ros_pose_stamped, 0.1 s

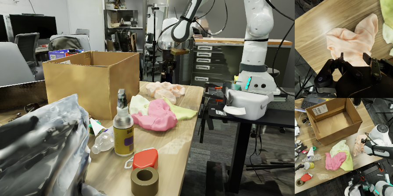R 467 -36 126, -1 1 -100, 48 88 0, 61. Camera 204 1222 456, 28 -89 -35, -95 -30 0
pose: {position: {x: 0.4666, y: -0.0363, z: 0.1256}, orientation: {x: -0.248, y: -0.969, z: -0.001, w: 0.006}}
gripper: {position: 0.0607}

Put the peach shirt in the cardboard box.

pose: {position: {x: 0.4696, y: -0.0395, z: 0.0944}, orientation: {x: -0.248, y: -0.969, z: -0.002, w: 0.004}}
gripper: {position: 0.0611}
